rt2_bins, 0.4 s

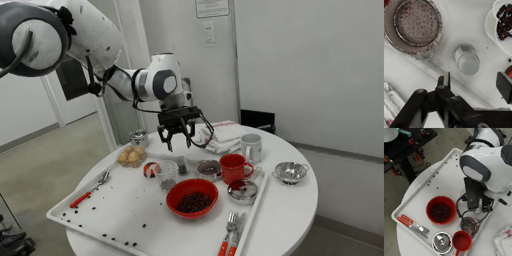R 736 22 121, -1 0 -100, -71 71 1, 58. Camera 120 -516 576, 72 55 -43, 54 -83 -14

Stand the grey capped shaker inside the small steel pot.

0 125 128 109 128 128 128 78
